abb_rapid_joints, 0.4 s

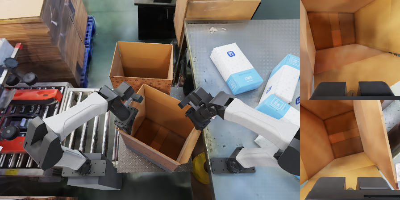R joints 44 77 59 -59 -5 1, 151 -182 428, 10 22 -97, 69 -71 -9, 0. L joints -41 86 65 -61 25 -9, 131 135 438, -17 -40 -90, -51 -74 43, 0. Camera -122 46 1212, 48 -1 -88, -2 -100 0
T_ROB_R: MoveAbsJ [44.1,77.4,59.0,-58.7,-5.0,1.1], vmax, fine, tool0;
T_ROB_R: g_MoveTo 0.0;
T_ROB_L: MoveAbsJ [-40.5,85.8,65.2,-61.2,24.9,-8.9], vmax, fine, tool0;
T_ROB_L: g_MoveTo 0.0;

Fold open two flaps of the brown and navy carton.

T_ROB_R: MoveAbsJ [44.4,65.2,46.4,-59.7,3.6,3.2], vmax, fine, tool0;
T_ROB_L: MoveAbsJ [-45.6,88.5,61.3,-69.1,20.7,-7.5], vmax, fine, tool0;
